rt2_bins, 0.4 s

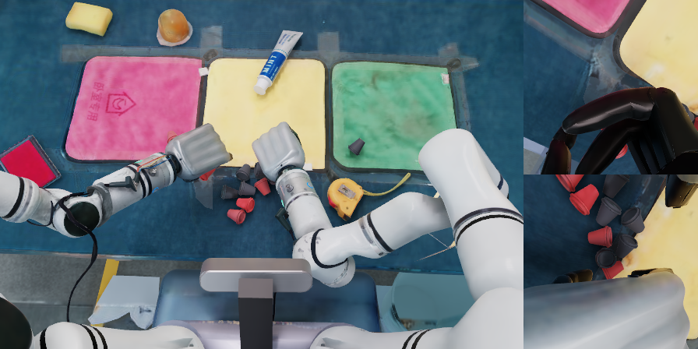R 380 -28 62, 11 5 -99, 89 45 12, 50, tips -11 91 130, -21 131 150, -26 80 93, -40 82 78, -56 82 70. L 368 117 65, -1 -1 -100, 54 -84 0, 33, tips 12 95 124, 31 123 145, 28 79 83, 42 83 73, 66 79 80. Camera -3 -16 874, 41 2 -91, 2 -100 -2

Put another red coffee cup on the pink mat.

0 112 160 125 119 142 192 112 128 128 128 128 128 128 128 128 128 128 128 128 128 128 128 183 187 127 127 128 134 209 128 128 128 128 128 128 128 128 128 128 128 128 128 128 128
